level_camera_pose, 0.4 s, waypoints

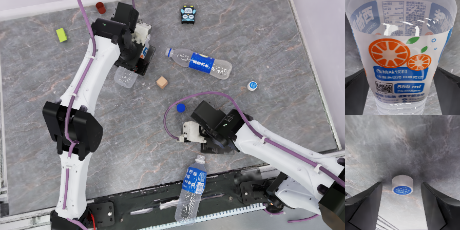R 169 738 61, 1 100 -1, 4 1 100, 56. L -148 733 307, 7 98 17, 91 0 -41, 85. Camera 753, 0 98 19, 100 0 0
R542684265501600499504501600056 L463683327507598517591500459085

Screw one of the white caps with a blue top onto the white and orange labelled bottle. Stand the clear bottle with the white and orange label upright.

R542684265501600499504501600015 L463683327507598517591500459045
